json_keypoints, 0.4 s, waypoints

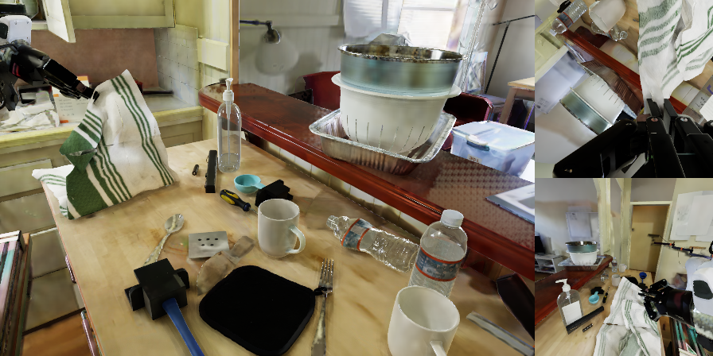R 280 274 264, 76 -51 -40, 16 74 -65, 9. Camera 279 -601 473, 40 80 -45, 90 -44 4
{"arm": {"points": [188.9, 335.9, 311.5, 277.8, 263.5, 273.2, 282.5, 285.1, 254.4]}}

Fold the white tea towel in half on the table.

{"arm": {"points": [162.2, 383.2, 300.4, 261.9, 335.9, 252.2, 260.3, 350.5, 238.6]}}
